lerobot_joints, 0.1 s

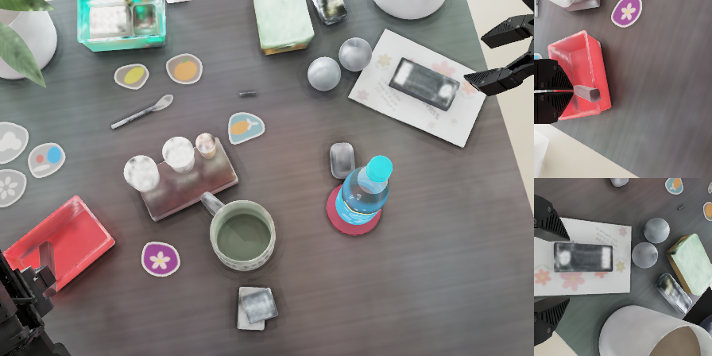R joints -38 -47 28 -80 -1 41 70, 574 -327 119, 26 43 -87, 85 -52 0, 68. L joints 33 68 23 -138 -44 -27 -86, 291 350 142, 31 15 -94, -42 91 1, 2. Camera 182 41 967, 27 -2 -96, -9 -100 0
{"right_j1.pos": -37.7, "right_j2.pos": -47.1, "right_j3.pos": 27.9, "right_j4.pos": -79.9, "right_j5.pos": -1.3, "right_j6.pos": 40.7, "right_j7.pos": 70.4, "right_grip.pos": 63, "left_j1.pos": 32.8, "left_j2.pos": 67.6, "left_j3.pos": 22.6, "left_j4.pos": -138.3, "left_j5.pos": -44.4, "left_j6.pos": -26.8, "left_j7.pos": -85.7, "left_grip.pos": 2}

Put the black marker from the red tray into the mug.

{"right_j1.pos": -37.7, "right_j2.pos": -47.1, "right_j3.pos": 27.9, "right_j4.pos": -79.9, "right_j5.pos": -1.3, "right_j6.pos": 40.7, "right_j7.pos": 70.4, "right_grip.pos": 64, "left_j1.pos": 34.3, "left_j2.pos": 66.4, "left_j3.pos": 24.1, "left_j4.pos": -138.1, "left_j5.pos": -45.2, "left_j6.pos": -29.6, "left_j7.pos": -84.4, "left_grip.pos": 18}
